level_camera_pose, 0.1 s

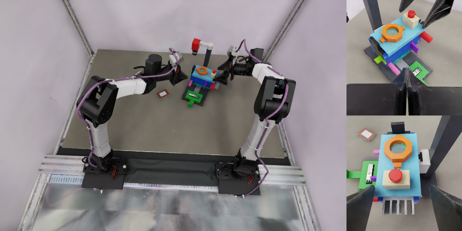R 246 720 661, -88 30 37, 40 3 92, 86. L 72 688 609, 90 19 38, 40 -7 -91, 0. Camera 869, 1 87 49, 100 -2 0
R562680415412530537540503592086 L518672402590519538540493409000

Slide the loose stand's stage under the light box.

R565677412413531538540502592086 L519679396585524547550493414000
